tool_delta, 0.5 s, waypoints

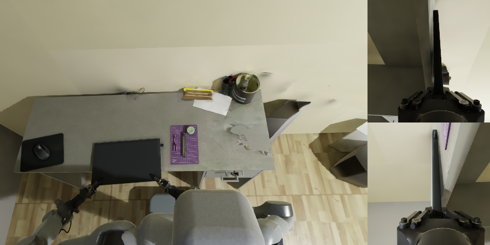R -174 1227 250, -83 2 56, 1 100 -2, 14. L -424 1227 231, 70 2 71, 0 -100 2, 14. Camera 1242, 0 91 41, 100 1 0

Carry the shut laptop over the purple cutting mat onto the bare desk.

R507452495503501499486 L498549507498500502486
